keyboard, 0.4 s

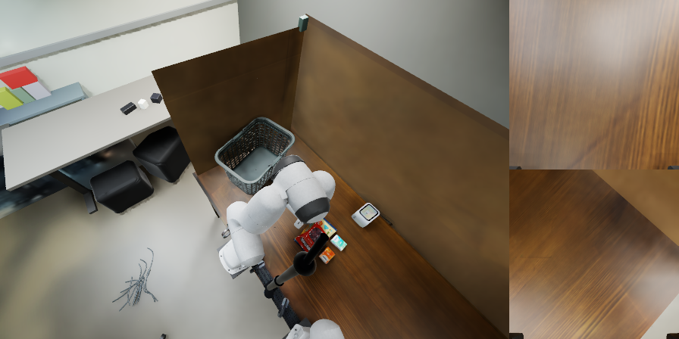R 600 779 -305, 0 100 0, -25 0 -97, 78. L 288 1157 369, -10 99 -8, 71 13 69, 78. Camera 1201, 0 85 52, 100 0 0

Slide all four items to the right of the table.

L> a9 f9 s10 i1 l2
